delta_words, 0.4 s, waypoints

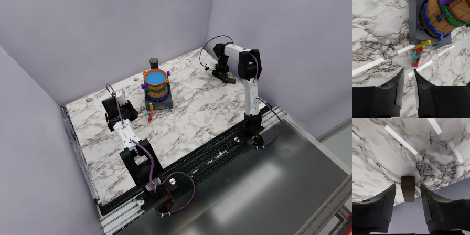R 333 912 903, 0 100 0, 18 0 98, 54. L -222 789 529, 11 57 82, 91 -38 14, 19. Camera 940, 0 85 53, 100 0 0

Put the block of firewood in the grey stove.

R down 10 near 1 open 1 L right 0
